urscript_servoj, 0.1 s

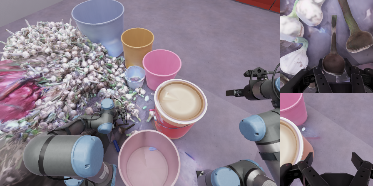R joints -72 -54 -111 -76 82 14, 375 -440 436, 50 0 -87, 2 -100 1, 87. L joints -90 -92 -140 -38 90 78, 357 253 25, 0 0 -100, -98 -21 0, 51. Camera -84 38 1083, 57 3 -82, 4 -100 -1
servoj([-1.2631, -0.9373, -1.9418, -1.3325, 1.4234, 0.2415]) # right
rq_move(1) # right
servoj([-1.5631, -1.6040, -2.4415, -0.6645, 1.5707, 1.3564]) # left
rq_move(106) # left

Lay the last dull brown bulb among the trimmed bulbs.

servoj([-1.5633, -1.6096, -2.4438, -0.6565, 1.5707, 1.3562]) # left
rq_move(66) # left
